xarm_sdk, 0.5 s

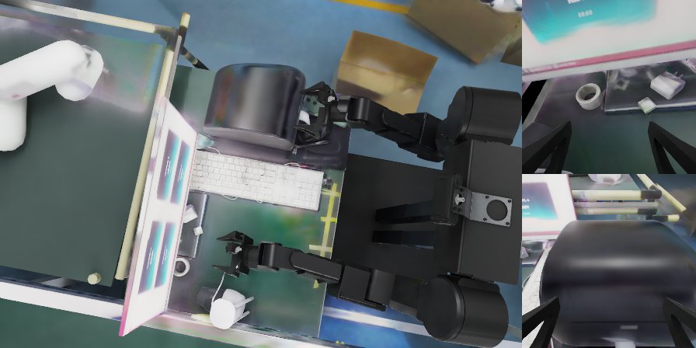R 373 -233 203, 92 0 -38, -1 -100 -2, 99. L 527 204 107, 91 13 -39, 5 -98 -21, 75. Camera 424 126 1260, 2 -15 -99, -98 -19 1
right.set_servo_cartesian([372.6, -232.6, 203.0, -176.9, -67.3, -3.2])
right.set_gripper_position(843)
left.set_servo_cartesian([526.8, 203.9, 107.3, -152.3, -63.7, -22.5])
left.set_gripper_position(634)

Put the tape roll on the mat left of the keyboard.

left.set_servo_cartesian([587.5, 193.4, 101.1, -165.8, -61.3, -2.0])
left.set_gripper_position(638)
